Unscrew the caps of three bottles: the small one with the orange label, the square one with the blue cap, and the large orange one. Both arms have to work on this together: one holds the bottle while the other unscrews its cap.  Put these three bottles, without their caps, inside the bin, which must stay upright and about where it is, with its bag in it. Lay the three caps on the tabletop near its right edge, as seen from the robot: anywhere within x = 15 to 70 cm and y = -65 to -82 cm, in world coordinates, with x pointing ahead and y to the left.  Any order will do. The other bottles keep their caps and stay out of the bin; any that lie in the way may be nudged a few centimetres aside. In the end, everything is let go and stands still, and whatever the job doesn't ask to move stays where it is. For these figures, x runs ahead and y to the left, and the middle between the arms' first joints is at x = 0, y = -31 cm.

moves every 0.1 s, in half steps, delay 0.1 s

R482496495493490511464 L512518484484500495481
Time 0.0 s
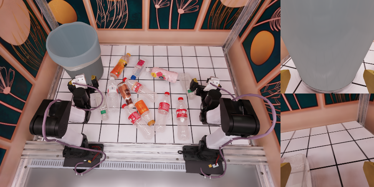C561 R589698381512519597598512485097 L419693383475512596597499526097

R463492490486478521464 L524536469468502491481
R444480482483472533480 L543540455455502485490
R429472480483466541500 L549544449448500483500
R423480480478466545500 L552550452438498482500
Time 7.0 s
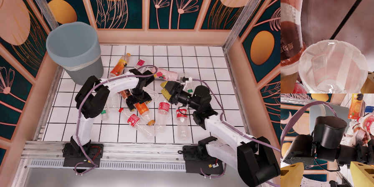C561 R525673354415510552514599503062 L498721350507598484587502549079

L504504505
L504500505
L503498503
hold
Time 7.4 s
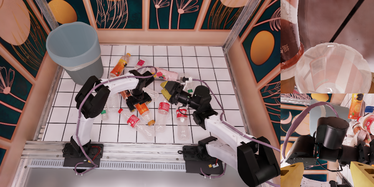C561 R525673354415510552514599503062 L499722351508598485587501549079

hold
hold
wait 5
L497498499501500502475
L497498499501502502475
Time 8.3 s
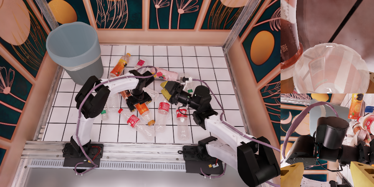C561 R525673354415510552514599503062 L499722351508599485587501549073

L497498499501502502487
hold
hold
hold
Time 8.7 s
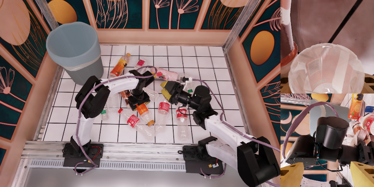C561 R525673354415510552514599503062 L499722350508599485587501549056

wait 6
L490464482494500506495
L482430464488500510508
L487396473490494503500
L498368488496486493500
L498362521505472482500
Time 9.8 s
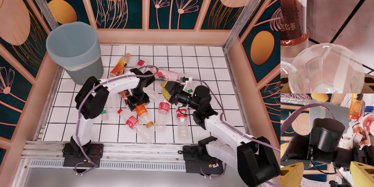C561 R525673354415510552514599503062 L497716347503598480587507548056

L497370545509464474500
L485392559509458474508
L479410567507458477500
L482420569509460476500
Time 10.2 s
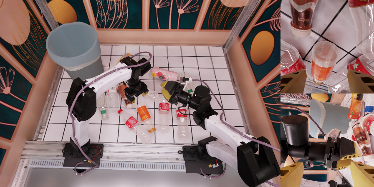C561 R525673354415510552514599503062 L496699354515598487580496560054

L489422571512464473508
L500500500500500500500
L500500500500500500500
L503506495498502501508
